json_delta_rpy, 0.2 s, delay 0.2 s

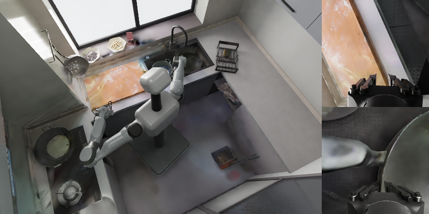R 322 -758 -147, 5 -52 -85, 34 -79 51, 15. L 419 240 212, 48 -21 -85, -58 65 -49, 29. Camera -395 335 1776, 28 -27 -92, -69 -72 0

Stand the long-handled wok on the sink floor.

{"right": {"position": {"x": 0.0, "y": 0.6, "z": 0.5}, "grip": 0.16}, "left": {"grip": 0.34}}
